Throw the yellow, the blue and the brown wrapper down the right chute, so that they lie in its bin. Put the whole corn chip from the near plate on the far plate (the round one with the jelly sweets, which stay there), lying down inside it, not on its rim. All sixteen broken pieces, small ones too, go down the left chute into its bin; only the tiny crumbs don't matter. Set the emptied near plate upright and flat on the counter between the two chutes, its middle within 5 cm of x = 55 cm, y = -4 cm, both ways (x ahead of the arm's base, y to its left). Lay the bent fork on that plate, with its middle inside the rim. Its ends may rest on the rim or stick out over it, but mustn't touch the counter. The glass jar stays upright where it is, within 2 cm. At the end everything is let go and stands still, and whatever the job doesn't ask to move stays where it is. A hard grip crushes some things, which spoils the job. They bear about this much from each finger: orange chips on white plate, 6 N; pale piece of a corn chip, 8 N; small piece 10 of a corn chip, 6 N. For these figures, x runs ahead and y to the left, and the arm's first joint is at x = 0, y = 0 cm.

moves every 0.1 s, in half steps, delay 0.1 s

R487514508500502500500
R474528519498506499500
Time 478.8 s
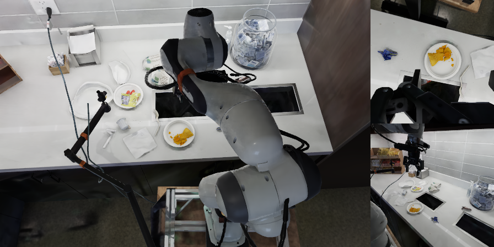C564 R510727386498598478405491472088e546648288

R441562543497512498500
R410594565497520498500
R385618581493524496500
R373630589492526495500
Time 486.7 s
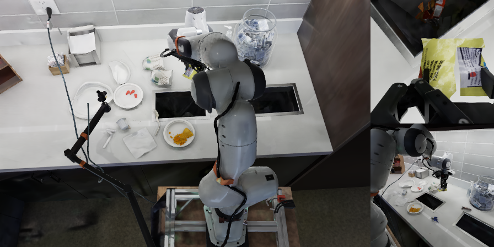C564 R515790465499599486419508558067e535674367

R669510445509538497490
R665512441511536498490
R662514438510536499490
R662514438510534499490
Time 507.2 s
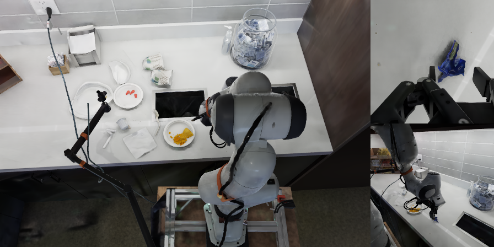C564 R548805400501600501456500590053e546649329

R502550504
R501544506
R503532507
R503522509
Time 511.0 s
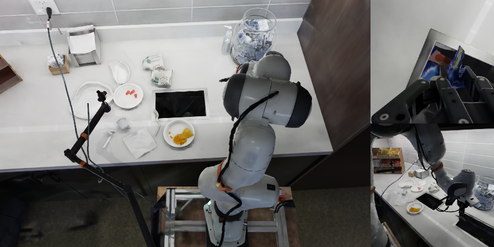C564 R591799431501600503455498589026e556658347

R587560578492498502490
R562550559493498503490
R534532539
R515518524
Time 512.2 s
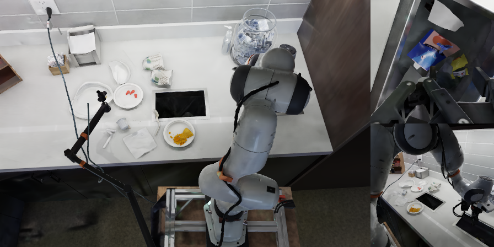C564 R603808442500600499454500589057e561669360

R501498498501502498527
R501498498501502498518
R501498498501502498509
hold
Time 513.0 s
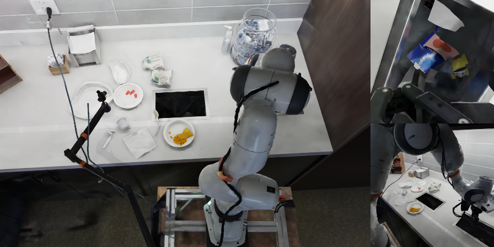C564 R603808442500600499455501589088e561669361

hold
hold
hold
hold
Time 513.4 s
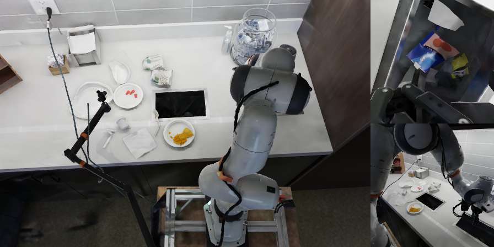C564 R603808442500600500455500589088e561669361

hold
hold
hold
hold
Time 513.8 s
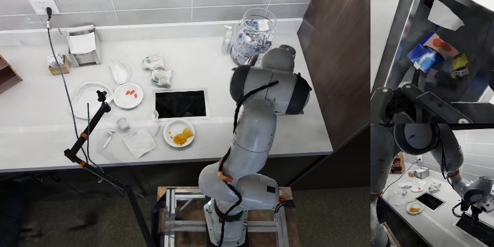C564 R603808442500600500455500589088e561669361

hold
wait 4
R484488492
R469476485
R424452463500498500477
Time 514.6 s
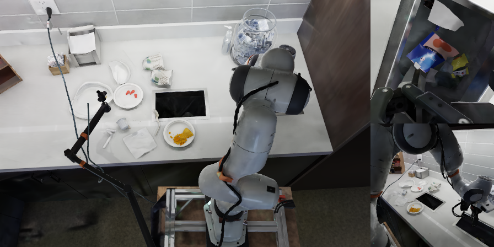C564 R602807441500600500455500589088e559666358

R387432443500498500477
R350436422500496500480
R329444408500494500490
R324464397502494501500
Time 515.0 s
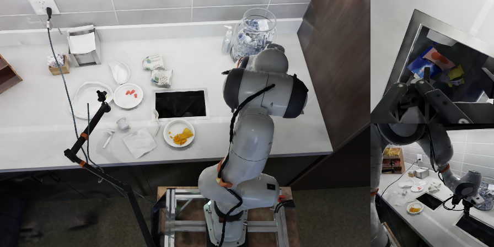C564 R586800435501600499453501588066e554660351

R323478394502492501500
R326488396502492501500
R327490399503492499500
R328490405503494499500
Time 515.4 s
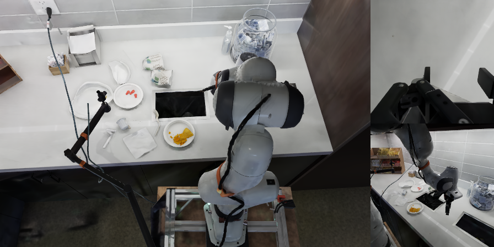C564 R555798419500600498449502586065e547652336

R329488408503494499500
R331492411504494501500
R332496414504494501500
R349504423
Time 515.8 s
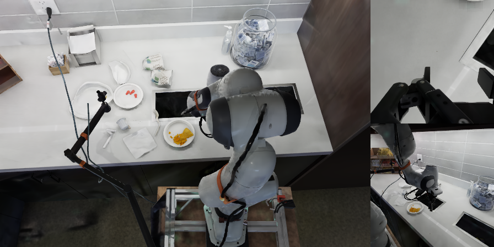C564 R530798406501600498446502584065e543649328

R364510433
R402510456
R434508474
R466504494
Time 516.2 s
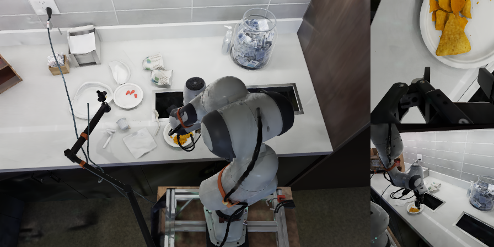C564 R510800394501600499445501583065e539648324

R482500505
R491500511
R493500510
R493500510
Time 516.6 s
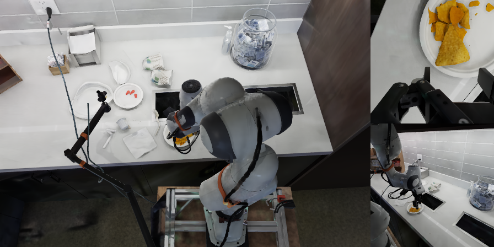C564 R508800393501600500445501584065e538648323

R493500510
R493500510
R495500508
R497500508
R499502509
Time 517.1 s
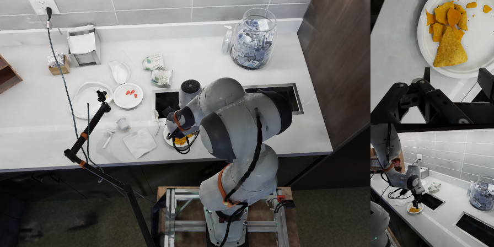C564 R507800393500600500445500584065e538648323

R501502506
R501504503
hold
hold
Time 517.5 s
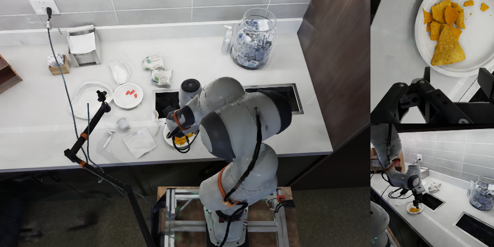C564 R507800394500600500445500584065e538648324

hold
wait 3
R501514498
R504530498
R504548498
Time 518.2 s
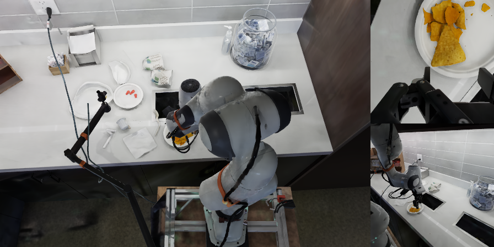C564 R507801394501600500445501583065e537649326

R503560499
R501556498
R500546500
R501528503
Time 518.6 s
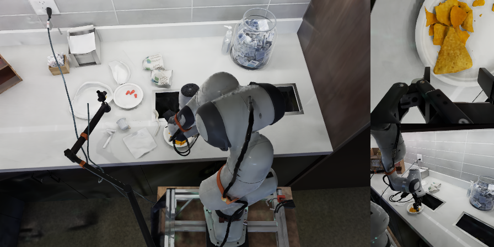C564 R507809393501600499445501583065e536651332

R503514507
R505504508
R505500508
R506500506
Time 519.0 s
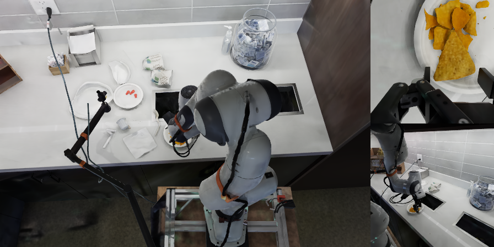C564 R507811393501600499445501583065e535652335

R506500506
R505500503
hold
hold
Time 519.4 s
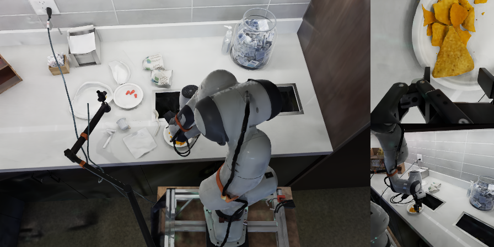C564 R508810394501600500445501584065e535652335

R498502496
R498502496
R498502496
hold
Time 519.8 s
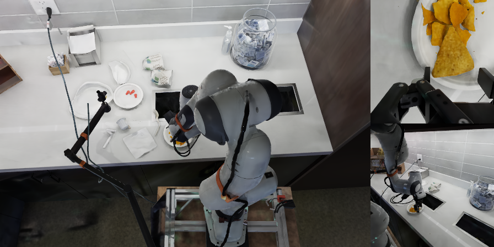C564 R508811394500600500445500584065e535652336

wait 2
R501498503
R498498506
R496498509500492500500
R493498510500486500500
R491498513499478502500
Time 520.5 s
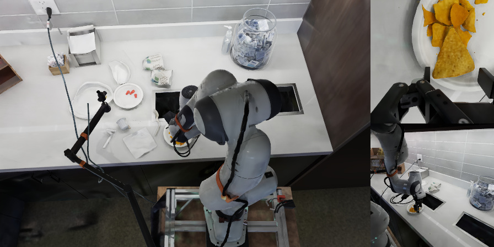C564 R507811394501600500444500583065e535652336

R490498515499474502500
R487500516499470502500
R486500515497470501500
R485500512497468501500
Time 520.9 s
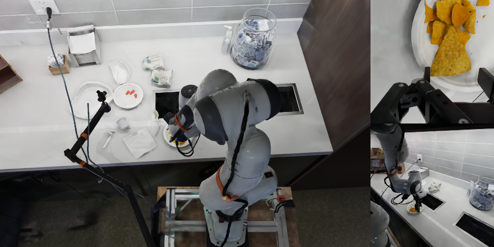C564 R506810395500600501436500577065e535652336

R485500512497468501500
R488500511497468501500
R488500511497468501500
R490500512497468501500
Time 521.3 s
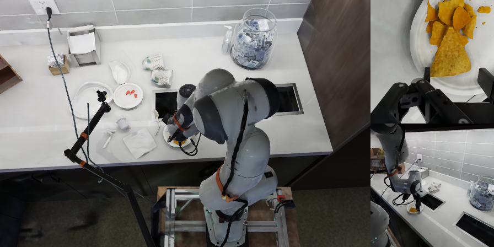C564 R504810396500600501425499566065e534653337

R490502512497468501500
R490502512497468498500
R488500511497468498500
R492500509496476499500
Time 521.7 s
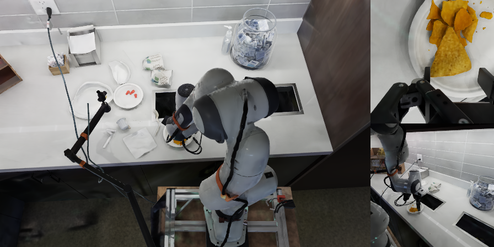C564 R503811397500600501417499555065e534653338

R496500507496482499500
R499500504496488499500
R501500506496492499500
R505486503496494499500
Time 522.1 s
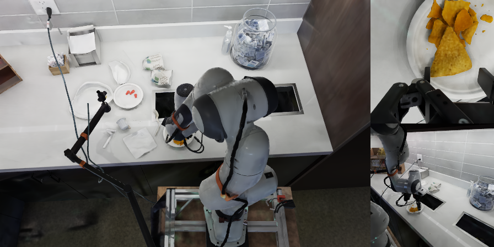C564 R502811397500600501414499551065e534653338

R509474501496494499500
R512452500496490502460
R511430498497486505460
R511430502496464517460
